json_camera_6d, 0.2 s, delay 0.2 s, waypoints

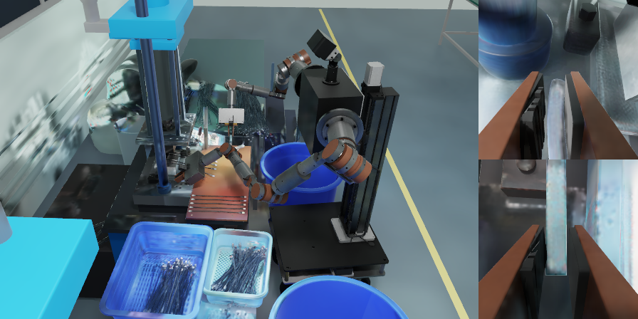R -48 -145 2401, -3 100 8, -100 -3 -1, 13. L -286 87 1967, -79 48 38, -8 -69 72, 11. Camera 1219, 0 -83 -56
{"right": {"position": [-0.048, -0.145, 2.401], "rotation": [0.006, 0.077, -0.997, -1.000, -0.025, -0.008], "gripper": 0.013}, "left": {"position": [-0.286, 0.087, 1.967], "rotation": [-0.606, -0.540, -0.584, -0.078, -0.690, 0.720], "gripper": 0.011}}

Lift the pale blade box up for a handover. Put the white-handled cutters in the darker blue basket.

{"right": {"position": [-0.051, -0.184, 2.360], "rotation": [0.092, 0.080, -0.993, -0.995, 0.052, -0.088], "gripper": 0.000}, "left": {"position": [-0.243, 0.134, 1.859], "rotation": [-0.709, -0.495, -0.502, -0.060, -0.667, 0.742], "gripper": 0.000}}
